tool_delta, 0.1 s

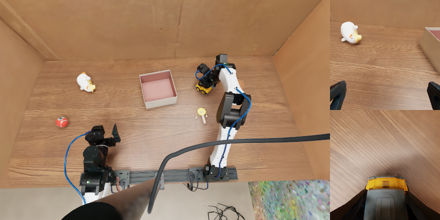R 238 835 527, -31 91 28, 72 2 70, 42. L -279 743 212, -9 29 95, 99 -6 11, 93. Camera 893, 1 92 38, 100 -1 0

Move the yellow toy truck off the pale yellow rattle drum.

R495502504499497500484 L500500500
